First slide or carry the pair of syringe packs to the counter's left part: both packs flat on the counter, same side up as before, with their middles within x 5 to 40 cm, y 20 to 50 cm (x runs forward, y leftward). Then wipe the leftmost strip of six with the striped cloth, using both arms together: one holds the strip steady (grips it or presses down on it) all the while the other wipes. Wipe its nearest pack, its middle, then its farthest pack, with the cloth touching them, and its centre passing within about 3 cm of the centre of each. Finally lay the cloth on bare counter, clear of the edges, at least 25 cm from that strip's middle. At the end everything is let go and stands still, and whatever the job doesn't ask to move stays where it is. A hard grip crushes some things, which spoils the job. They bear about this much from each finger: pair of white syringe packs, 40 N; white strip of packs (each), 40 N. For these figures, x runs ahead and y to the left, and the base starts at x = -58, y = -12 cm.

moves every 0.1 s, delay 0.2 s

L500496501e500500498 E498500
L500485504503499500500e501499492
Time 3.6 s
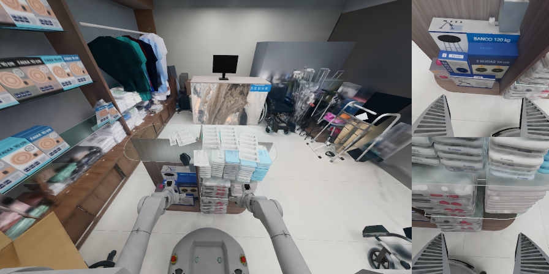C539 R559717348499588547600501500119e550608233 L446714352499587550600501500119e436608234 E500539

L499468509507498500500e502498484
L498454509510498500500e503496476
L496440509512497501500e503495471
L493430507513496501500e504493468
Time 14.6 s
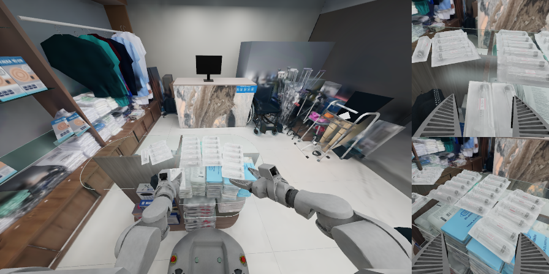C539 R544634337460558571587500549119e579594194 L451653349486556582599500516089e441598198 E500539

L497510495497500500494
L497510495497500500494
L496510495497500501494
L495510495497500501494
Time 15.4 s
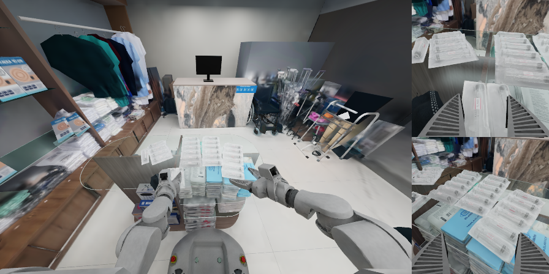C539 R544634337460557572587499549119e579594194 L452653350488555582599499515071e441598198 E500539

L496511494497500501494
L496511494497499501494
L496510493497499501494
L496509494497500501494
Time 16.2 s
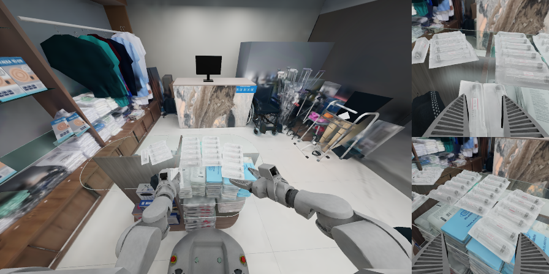C539 R544634337460557572587499549119e579594194 L451653350487555582599500516055e441598198 E500539

L498510495497500500494
L498510495497500500495
L499510495497500500494
L499510495497500500495
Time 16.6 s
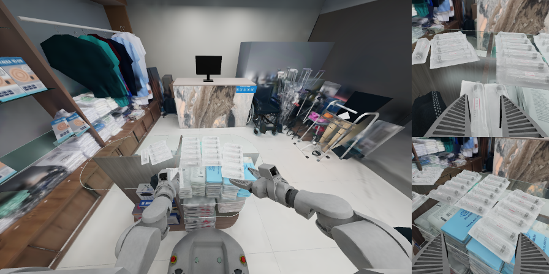C539 R544634337460557572587499549119e579594194 L451653350487555582599500516051e441598198 E500539

L499510495497500500494
L500510495497500500494
L500510495497500500495
L501510494497500500494
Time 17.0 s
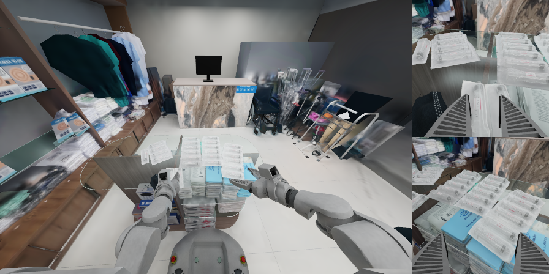C539 R544634337460557572587499549119e579594194 L451652350486555582599500516048e441598198 E500539

L501510495498500500494
L501510495498501500495
L501504498499501499494
L501501500500500499495
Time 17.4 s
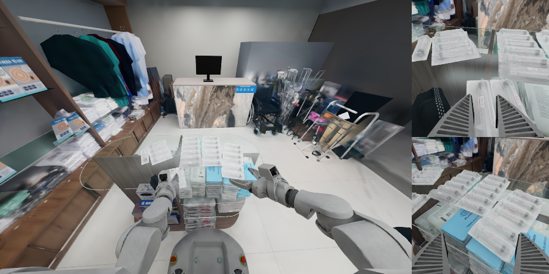C539 R544634337460557572587499549119e579594194 L451655348486557581599501516038e441598198 E500539

L499499501500500500494
L500499501500500500494
L500499501500500500494
L500499501500500500494
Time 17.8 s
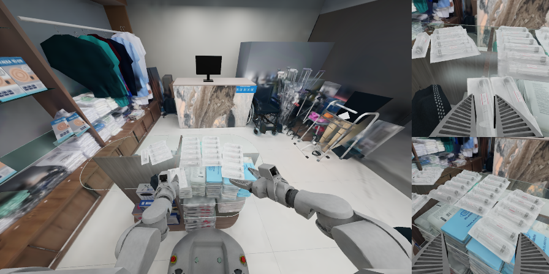C539 R544634337460557572587499549119e579594194 L451656348487558581599500516029e441598198 E500539

L500499501500500500495
L500500501500500500495
L500494501500500500507
L500489500
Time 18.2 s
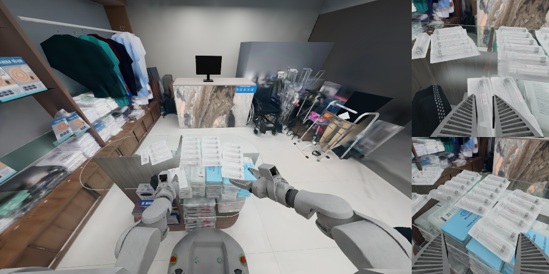C539 R544634337460557572587499549119e579594194 L451655348487558581599500516027e441598198 E500539

L500486500
L501486500
L501485500
L500485501
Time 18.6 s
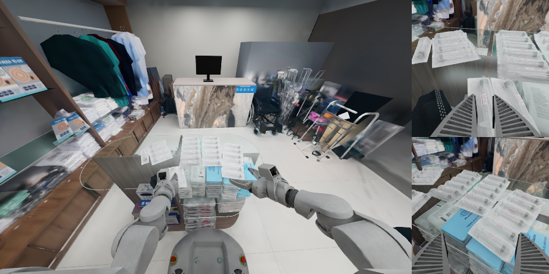C539 R544634337460557572587499549119e579594194 L451651348487558581599500516027e441598198 E500539

L500485501
L500488500
L500488500
L500487500
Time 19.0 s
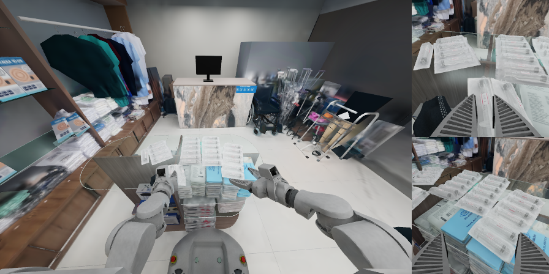C539 R544634337460557572587499549119e579594194 L451645348487558581599500516027e442599199 E500539

L500485501
L500485501
L500485501
L500485501
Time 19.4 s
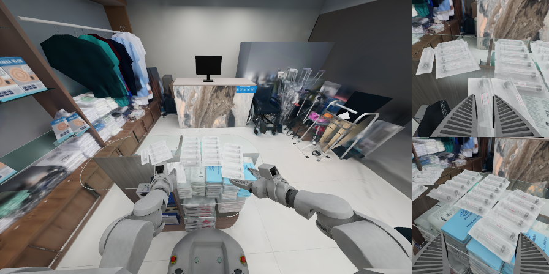C539 R544634337460557572587499549119e579594194 L451639348487558581599500516027e442599200 E500539

L500485501
L499485501
L499490500
L500496500
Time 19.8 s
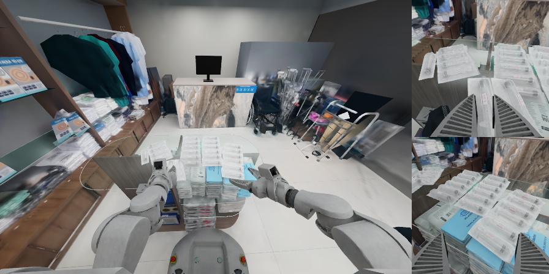C539 R544634337460557572587499549119e579594194 L451633348487558581599500516027e443600202 E500539

hold
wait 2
L492503503500498501500e499501503
L471509511500495503500e495504510
L442516520499490504500e490508520
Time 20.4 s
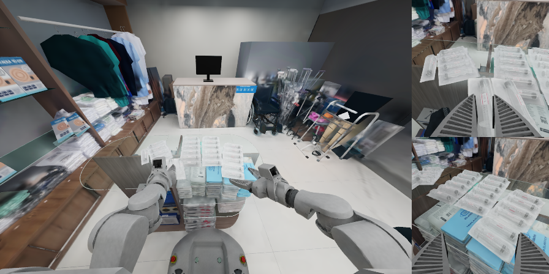C539 R544634337460557572587499549119e579594194 L450632348486557581599501517027e443601204 E500539

L417517525499486504500e487511528
L399515524500482503500e485511532
L391512519501479501500e485509533
L391507512502478498500e486508533
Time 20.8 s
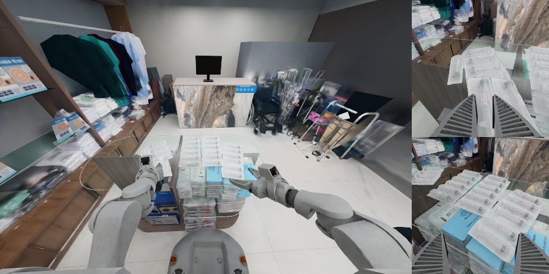C539 R544634337460557572587499549119e579594194 L417639356468557575593506536027e439604212 E500539

L403503505503480496500e488506531
L425501501503483496500e491504525
L455500500502489497500e494502517
L482499502501496499500e497501508
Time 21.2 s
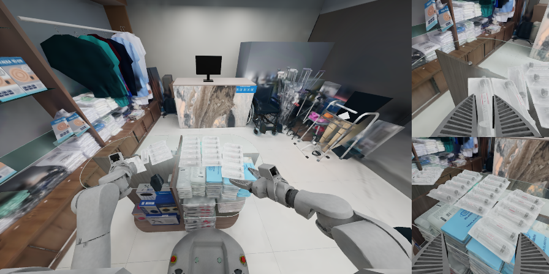C539 R544634337460557572587499549119e579594194 L378641357449557564579502561027e434606222 E500539

L496500502
hold
hold
hold
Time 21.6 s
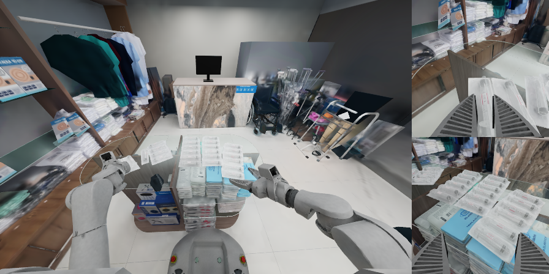C539 R544634337460557572587499549119e579594194 L373641358448557563577500564027e433607225 E500539

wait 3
L499507500
L499513500
L501516500
L502517501
L502517500
L502517500
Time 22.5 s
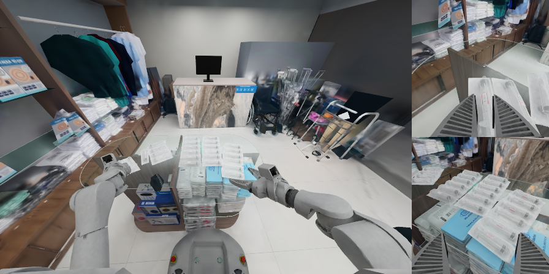C539 R544634337460557572587499549119e579594194 L372646358447557563577500564027e433606223 E500539

L502517500
L502517501
L502516500
L503514500
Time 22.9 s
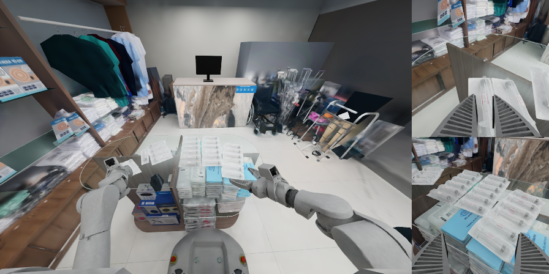C539 R544634337460557572587499549119e579594194 L372652358447557563577500564027e433606222 E500539

L503509500
L502505500
L502502501500500500515
L502502501500500500515
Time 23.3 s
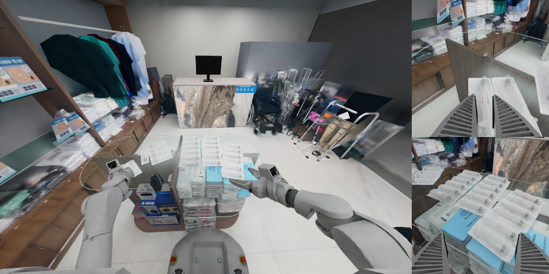C539 R544634337460557572587499549119e579594194 L372655358447557563577500564027e433606222 E500539

L503502500499501499509
L503502500
hold
hold
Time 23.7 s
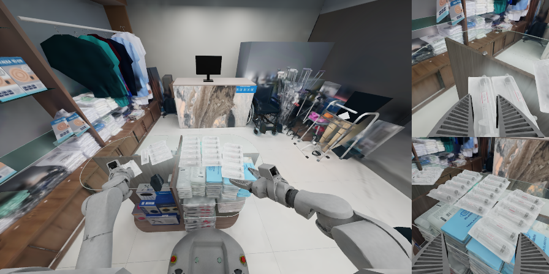C539 R544634337460557572587499549119e579594194 L373656358448558563577501564040e433606222 E500539

L500493501
L500488501
L499486500
L499486499
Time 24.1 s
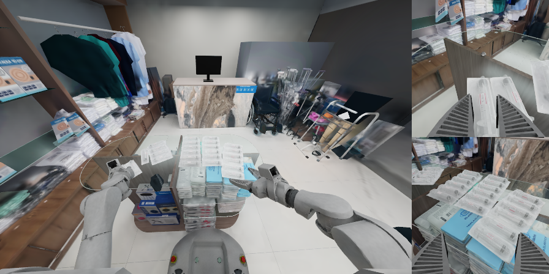C539 R544634337460557572587499549119e579594194 L373653358448558563577500563040e433606222 E500539

L499485499
L500490500
L500490500500499500540
L500488499500499500540
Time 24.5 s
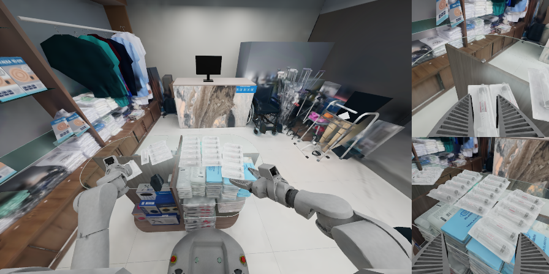C539 R544634337460557572587499549119e579594194 L373648358448558563577500563040e433606223 E500539

L500486499500500500533
L500486499500500500515
L499486499500500500507
L499488500
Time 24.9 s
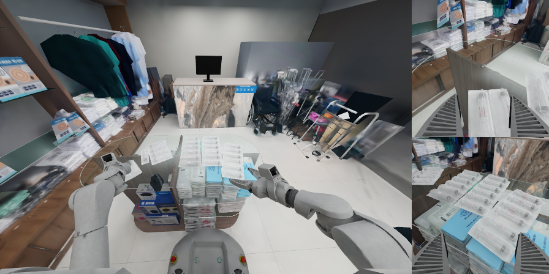C539 R544634337460557572587499549119e579594194 L373642358448557563577500564089e433607225 E500539

L500494500
hold
hold
hold
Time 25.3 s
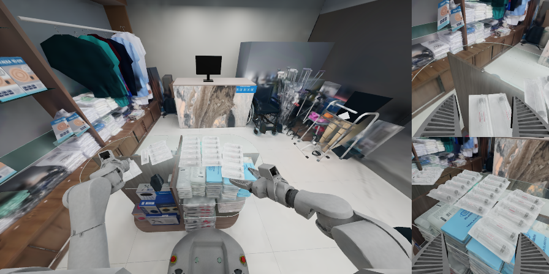C539 R544634337460557572587499549119e579594194 L373639358448557564577500564090e433607226 E500539

hold
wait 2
R497501502500499501500e500501502
R487502506501497503500e499505508
R473501513502495506500e499510516
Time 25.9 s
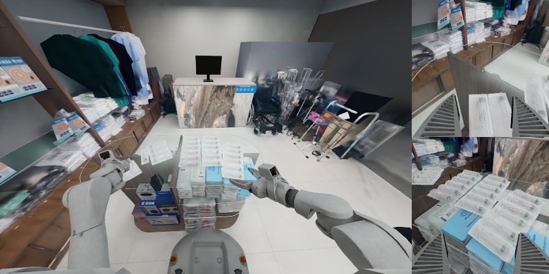C539 R544634337460558571587500549119e579595196 L373639358448557563577500564090e433607226 E500539

R460500519502492508500e499515526
R449497523503489509500e498519535
R440494526504487510500e498520542
R432492527504484511500e498520549
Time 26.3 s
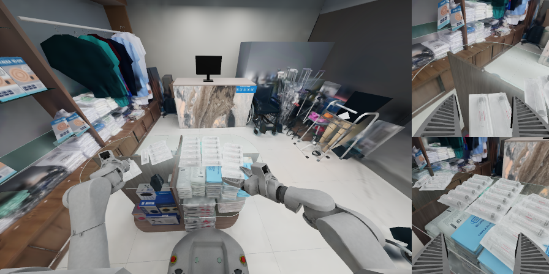C539 R528635342447552567581507558119e578599204 L373639358448557563577500564090e433607226 E500539

R427490525504482510500e499518556
R426488523505480509500e499515561
R427489519505479508500e499511565
R432491516505479505500e500506568
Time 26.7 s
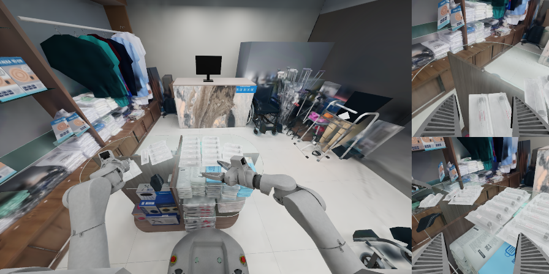C539 R498634350424540552561516577119e577606223 L373639358448557563577500564090e433607226 E500539

R440494513505478503500e500500570
R452497512505478500500e501494571
R464502513505480497500e502488570
R478506515506481495500e503483567
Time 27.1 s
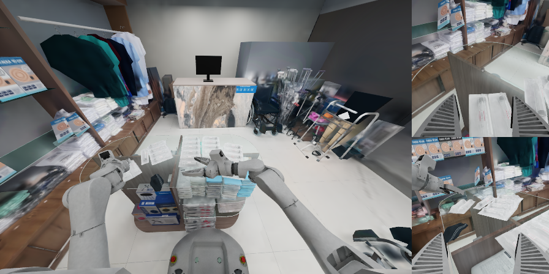C539 R471634351410534526533515593119e578606249 L373639358448557563577500564090e433607226 E500539

R492510519505483493500e504478564
R505511524505486491500e505474559
R517510529505488490500e505471554
R527508533505490490500e505469548
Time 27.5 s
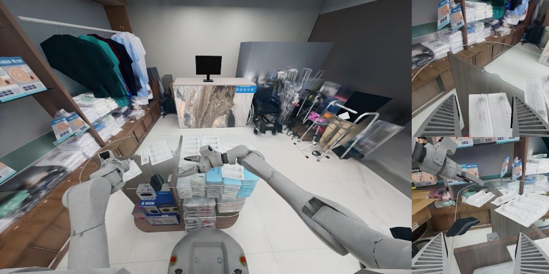C539 R465641354409542504509509599119e579599272 L373639358448557563577500564090e433607226 E500539

R533504536505493490500e506469542
R535501536505495490500e506471535
R535498534505496491500e505473529
R531496529504498493500e504478522
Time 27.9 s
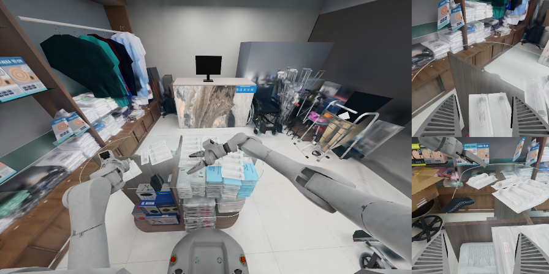C539 R477646364417555496498503600119e581588289 L373639358448557563577500564090e433607226 E500539

R524495523503499495500e503483516
R514496513e502489510
R506496507e500495505
R502498502
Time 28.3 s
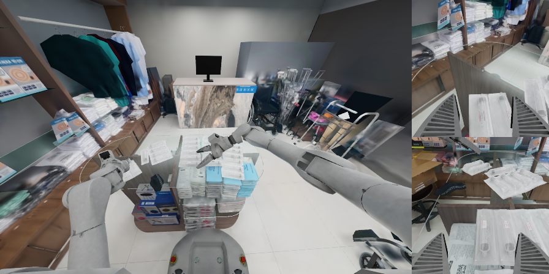C539 R487646373421562497496500600119e582582295 L373639358448557563577500564090e433607226 E500539

hold
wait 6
R498501501500500500495
R497503501500500500495
R494505502500500500490
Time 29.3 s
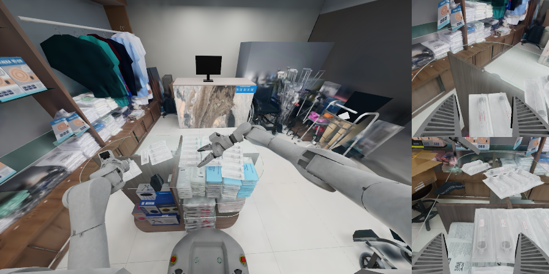C539 R487645373421561497495500600116e582581296 L373639358448557563577500564090e433607226 E500539

R493508502500500499490
R492509501500500499490
R493509502500501500490
R495507502500501500490e499497503
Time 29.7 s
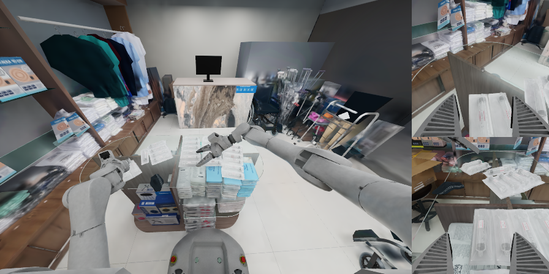C539 R485647374421562497496500600101e580581297 L373639358448557563577500564090e433607226 E500539

R497509500500500500490e500497503
R500505504501500500490
R500506502500500500490
R498507500500500500490
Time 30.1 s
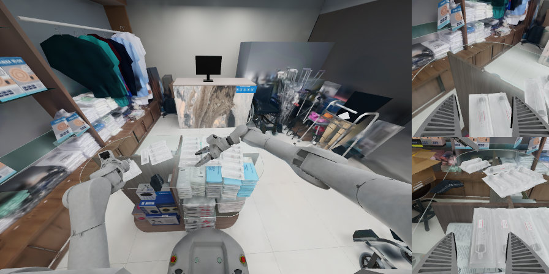C539 R484650374421562497496499600083e579581297 L373639358448557563577500564090e433607226 E500539

R498507500500500500490
R499507499499500500490
R499508499499500499490
R499507498500500499490
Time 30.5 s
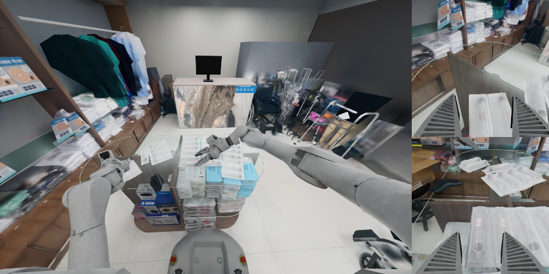C539 R483651375421561497496500600066e578581298 L373639358448557563577500564090e433607226 E500539

R499506499500500500490
R500506499500500500490
R500507499500500499493e502498502
R500506498e502497502
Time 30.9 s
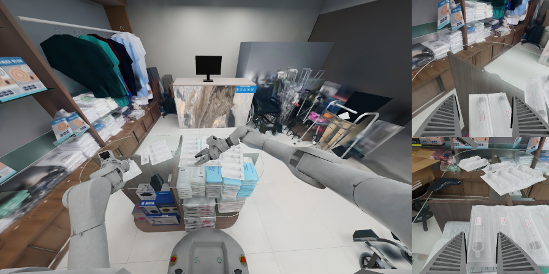C539 R483652375421561497496499600048e577581298 L373639358448557563577500564090e433607226 E500539

R501501503
R500502502
R499503501
R499504501
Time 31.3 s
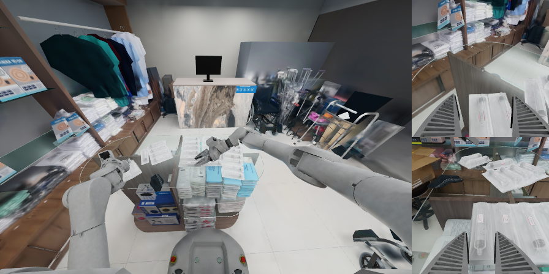C539 R483654374422562497496499600046e577581298 L373639358448557563577500564090e433607226 E500539

R499504500
R499505499
R499505499
R499505499
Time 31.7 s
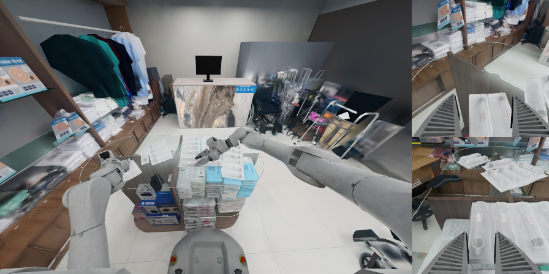C539 R483654375421562497496499600046e576581298 L373639358448557563577500564090e433607226 E500539

R499506498
R500505498
R500505498
R500504498499500500495
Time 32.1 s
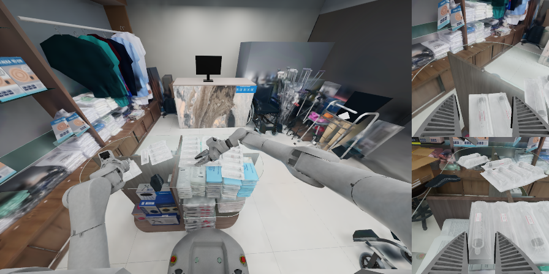C539 R483655375421562498496499600046e576581298 L373639358448557563577500564090e433607226 E500539

R500504498499500500495
R500504498499500500490e503498502
R499503498500500500490e503498502
R501498505501501500490
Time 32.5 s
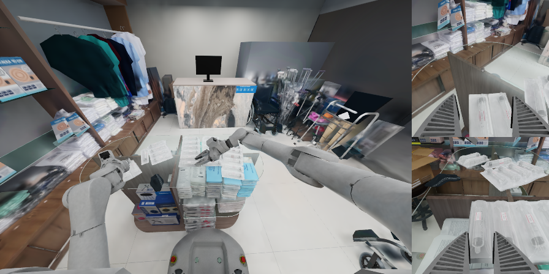C539 R483657373421561496495501600036e576581298 L373639358448557563577500564090e433607226 E500539

R501500501500500500490
R501504498499500499490
R500503498499500499490
R499500500500500500495
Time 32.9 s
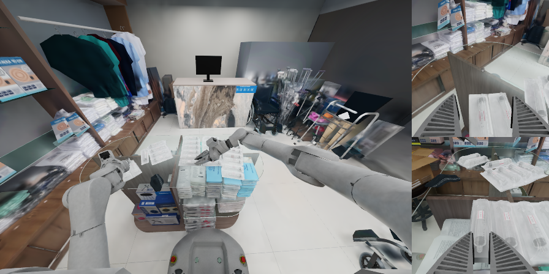C539 R483656374421562497496499600026e576580298 L373639358448557563577500564090e433607226 E500539

R499500500500500501495
R499500500500500501495
R500500500500500500505
hold
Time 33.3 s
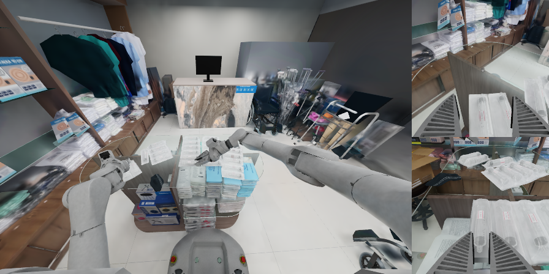C539 R483656374421562497496500600026e576580298 L373639358448557563577500564090e433607226 E500539

hold
hold
hold
L503502500e501500500
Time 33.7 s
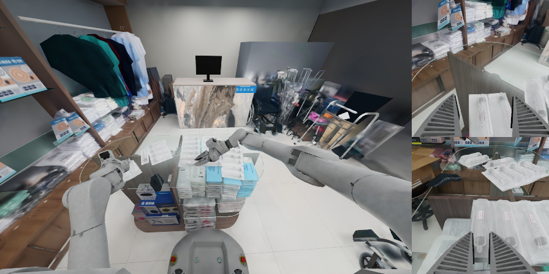C539 R483656374421562497496500600026e576580298 L373639358448557563577500564090e434607225 E500539

L515505500499500502500e504500497
L531508499498501503500e508500492
L544511495499501504500e512499487
L554512490499500503500e515498482
L563513483e518497479
L566509478500498501500e520496477
